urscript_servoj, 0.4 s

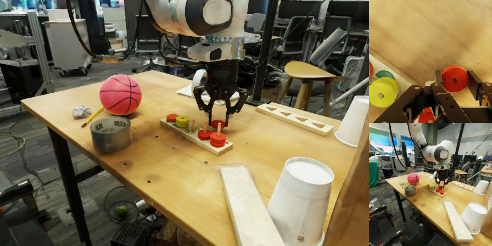R joints 7 29 -12 -109 9 138 133, 634 -52 25, 1 0 -100, 59 -81 1, 35. Camera 148 -384 305, 65 61 -44, 69 -72 2
servoj([0.1225, 0.5131, -0.2154, -1.8939, 0.1546, 2.4057, 2.3253])
rq_move(148)

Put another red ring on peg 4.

servoj([0.1066, 0.4341, -0.2029, -1.8855, 0.1068, 2.3113, 2.0649])
rq_move(255)
